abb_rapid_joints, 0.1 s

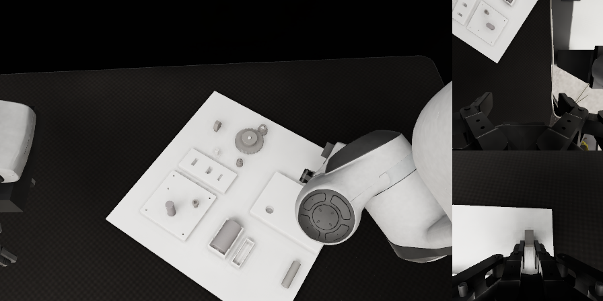R joints 17 22 -11 -138 -116 161 106, 497 -220 34, 50 -30 -81, -52 -86 0, 11. L joints 0 -42 0 -153 -1 112 45, 327 246 322, 0 -1 -100, -100 0 0, 85. Camera 156 5 771, 50 -1 -87, -2 -100 0
T_ROB_R: MoveAbsJ [16.8,21.7,-11.1,-138.2,-116.1,160.7,106.3], vmax, fine, tool0;
T_ROB_R: g_MoveTo 11.4;
T_ROB_L: MoveAbsJ [-0.1,-41.6,0.0,-153.2,-0.9,111.5,44.9], vmax, fine, tool0;
T_ROB_L: g_MoveTo 85.0;

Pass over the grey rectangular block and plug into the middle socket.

T_ROB_R: MoveAbsJ [17.4,19.3,-11.7,-139.4,-113.0,161.0,103.0], vmax, fine, tool0;
T_ROB_R: g_MoveTo 0.0;
T_ROB_L: MoveAbsJ [-2.3,-35.5,-0.9,-151.1,-1.6,114.6,46.9], vmax, fine, tool0;
